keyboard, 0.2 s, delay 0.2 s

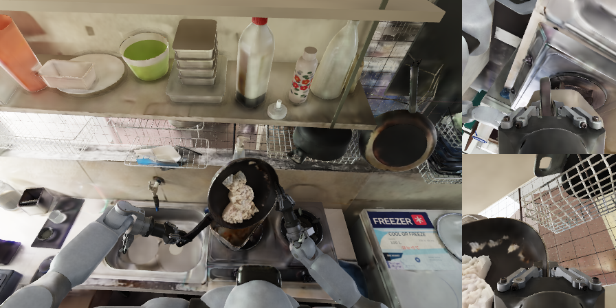R 207 865 609, -35 -53 77, 86 13 49, 9. L -158 950 398, 75 66 5, -34 31 89, 21. Camera 1257, 1 74 67, 100 -1 0

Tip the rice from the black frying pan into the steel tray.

R> a5 r13 w5 i7 l2 x9 L> f18 w18 i7 q1 l1 x21
